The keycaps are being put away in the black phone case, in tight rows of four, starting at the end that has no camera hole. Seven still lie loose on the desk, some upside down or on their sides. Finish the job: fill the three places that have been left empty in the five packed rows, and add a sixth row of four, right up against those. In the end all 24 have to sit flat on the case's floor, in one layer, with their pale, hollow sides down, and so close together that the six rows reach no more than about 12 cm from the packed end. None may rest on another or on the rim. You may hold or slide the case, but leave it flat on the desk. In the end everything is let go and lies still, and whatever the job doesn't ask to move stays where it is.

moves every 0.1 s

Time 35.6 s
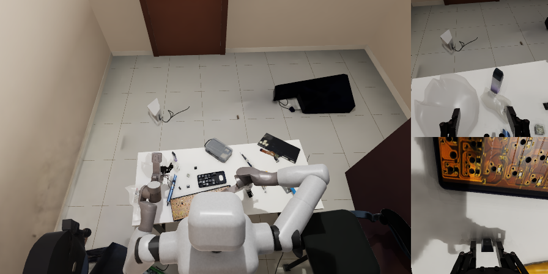C557 R552826356524597507470501596030e603721336 L431796389503557582600501496071e412785261

R499501500500500500481
R499501500500500500488
R499500500500500500494
R499500500500500501494
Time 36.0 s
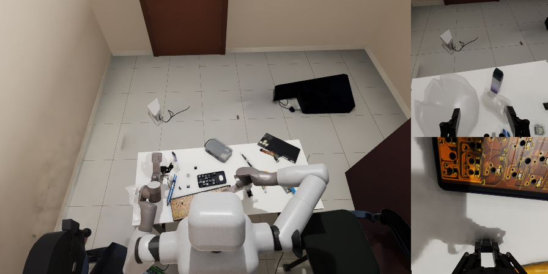C557 R552826356524597507470500596017e604721335 L431796389503557582600501496071e412785261

R499500499500500501494
R500496499497500508504
R499492499494500516500
R501493502494501519500
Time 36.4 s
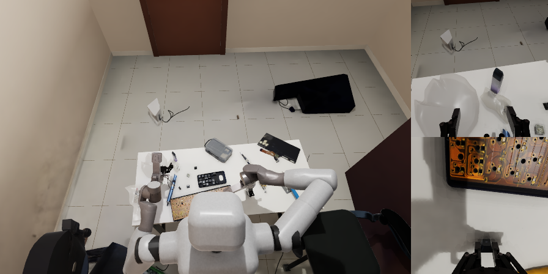C557 R551825356509600501469501595017e610721329 L431796389503557582600501496071e412785261

R501496502495501519500
R503498502494501518500
R503499501494501518500
R503499502494502518500
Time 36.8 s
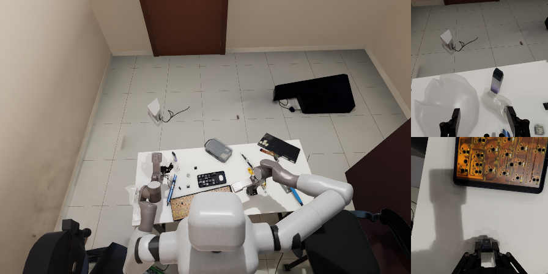C557 R550824356484599494468501595017e619722318 L431796389503557582600501496071e412785261

R503499501493502519500
R503500502494501518500
R503501502494501518500
R502501501493501518500
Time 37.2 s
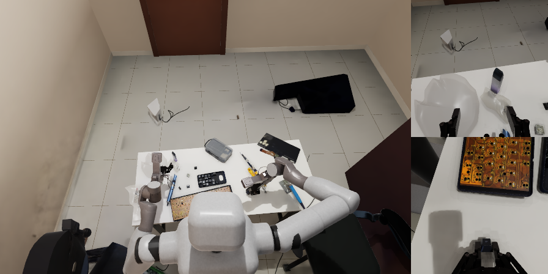C557 R549823356454587484467500595017e622724312 L431796389503557582600501496071e412785261

R504502501493501518500
R503503501493501518500
R503503501493501517500
R502503500493500517500
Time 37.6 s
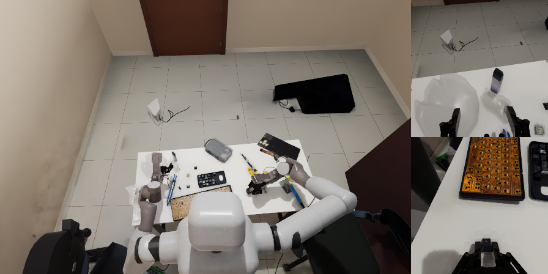C557 R549823356432569477468500595017e621728314 L431796389503557582600501496071e412785261

R502504500493500517500
R502506500494500515500e488523511
R502508500494500514500e487524510
R501508499496501508500
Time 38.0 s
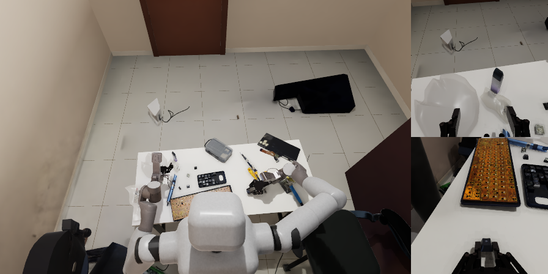C557 R549824356418551472467500595017e617735318 L431796389503557582600501496071e412785261

R502509499
R500502500500500500514
R500500501501500500514
R500499501501500500510
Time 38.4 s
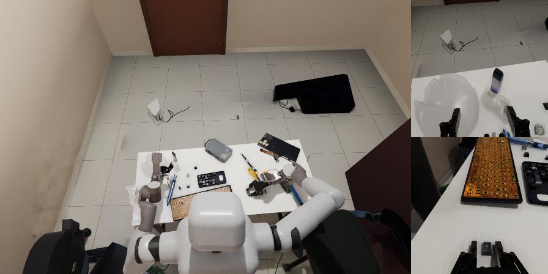C557 R550825356418550472468500595028e616736319 L431796389503557582600501496071e412785261

hold
hold
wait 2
R500499500502500493500
R500498500505500486500
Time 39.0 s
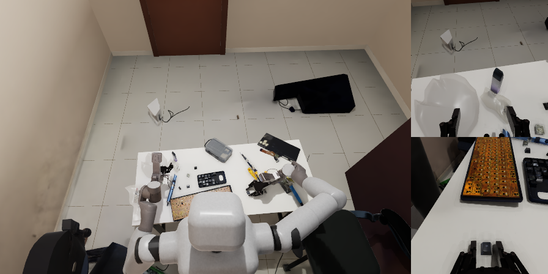C557 R550825356420554472468501595029e617735318 L431796389503557582600501496071e412785261

R500497500507500484500
R501497500506500484500
R500497500506499484500
R499497500506499485500
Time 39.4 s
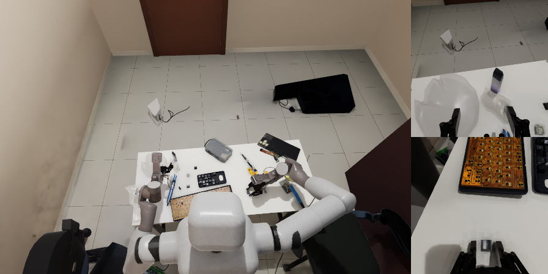C557 R551826356439576479468501595029e621728313 L431796389503557582600501496071e412785261

R499497499506500485500
R499498499507500484500
R498498499507499484500
R497498499506499485500
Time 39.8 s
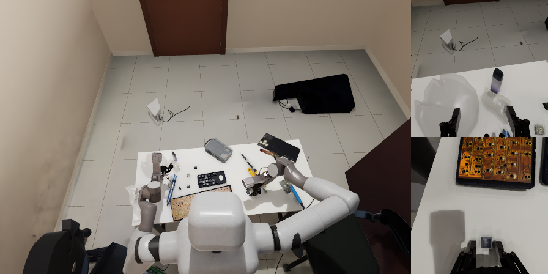C557 R551826356460591486469501595029e622724312 L431796389503557582600501496071e412785261

R497499499506499485500
R497499499506499485500
R497499499506499484500
R498500499506498484500
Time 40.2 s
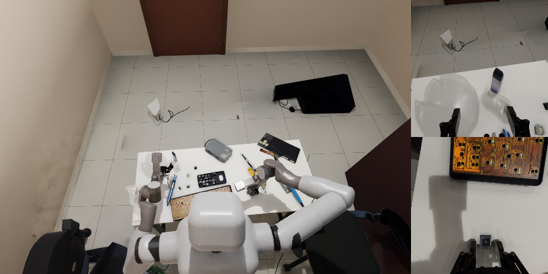C557 R552826357483598495469500595029e620723317 L431796389503557582600501496071e412785261

R497500497505498484500
R497500497505499484500
R496500498503498491500e490504513
R497500498e498505503
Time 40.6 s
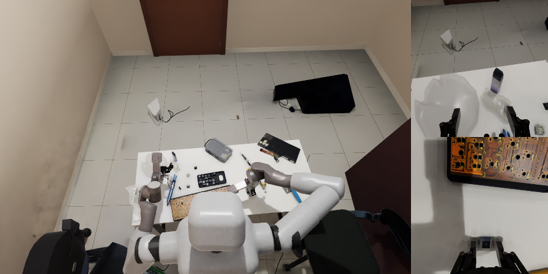C557 R551826357501600500468500595029e615723324 L431796389503557582600501496071e412785261

R499501498
hold
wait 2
R499502499
R498502499
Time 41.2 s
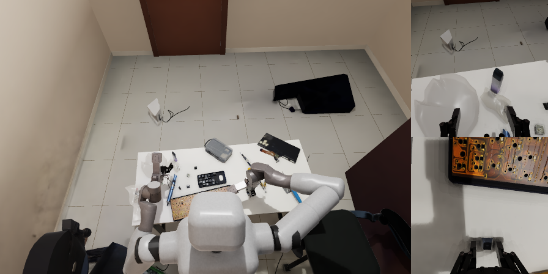C557 R551826356501600500468501595029e615724323 L431796389503557582600501496071e412785261

R498502500500500500480
R499501500500500500480
R500500500500500500487
hold
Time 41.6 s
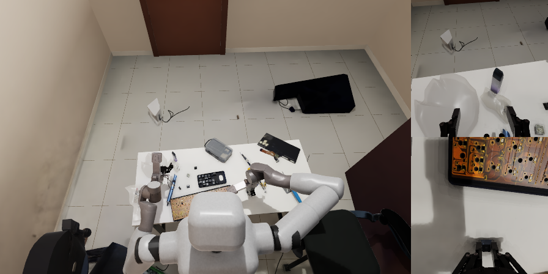C557 R551826356501600500467501595014e615724324 L431796389503557582600501496071e412785261

hold
hold
R500500500500500500505
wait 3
R500492500
R500484500
R488485506500501501500
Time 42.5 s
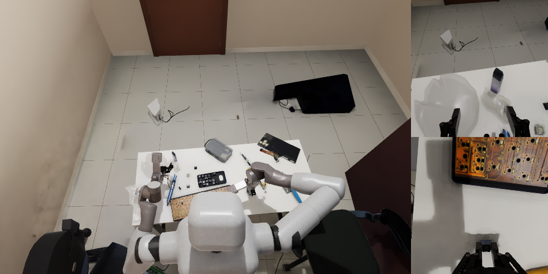C557 R550823356501600499468501595014e615723324 L431796389503557582600501496071e412785261

R477489511500503501500
R469494514501503500500
R466496514
R465497514500501500500
